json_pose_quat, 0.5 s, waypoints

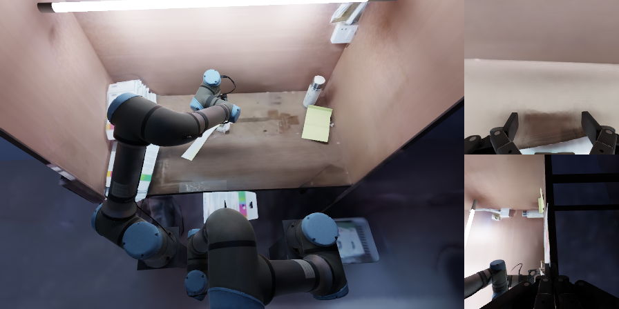R 95 -1 2, 86 -51 0, 0 0 -100, 2. L 750 57 21, 35 2 -94, 5 -100 0, 88. Camera -141 9 1068, 47 -3 -88, -6 -100 0
{"right": {"position": [0.095, -0.001, 0.002], "rotation": [0.352, -0.351, 0.614, -0.613], "gripper": 0.002}, "left": {"position": [0.750, 0.057, 0.021], "rotation": [0.004, -0.984, -0.024, -0.178], "gripper": 0.088}}

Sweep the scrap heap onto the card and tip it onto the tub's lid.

{"right": {"position": [0.076, 0.003, -0.008], "rotation": [0.351, -0.352, 0.612, -0.615], "gripper": 0.000}, "left": {"position": [0.750, 0.057, 0.020], "rotation": [0.005, -0.984, -0.023, -0.177]}}
